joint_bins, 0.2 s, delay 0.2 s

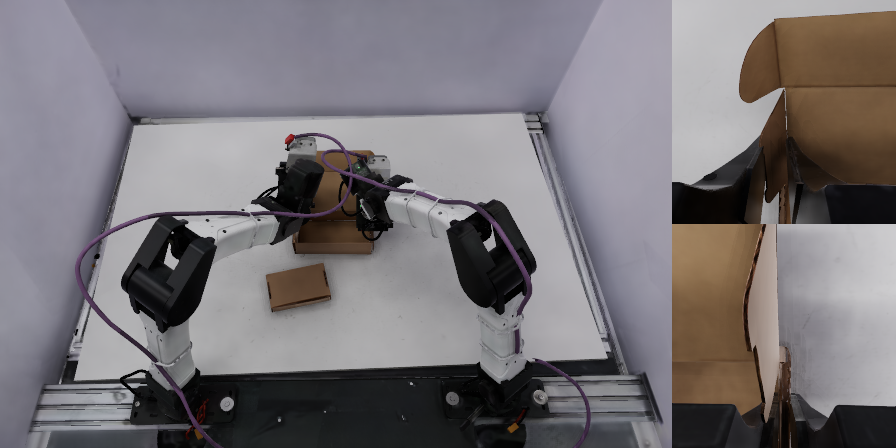R joints 34 115 82 -32 18 32, 387 -82 41, 50 -2 -86, -3 -100 1, 6. L joints -36 109 69 5 -35 -14, 454 95 106, 88 8 -47, 2 -99 -13, 13. Camera -176 -4 969, 52 0 -85, -2 -100 -1

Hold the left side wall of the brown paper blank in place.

128 128 128 128 128 128 0 128 128 128 128 127 128 68
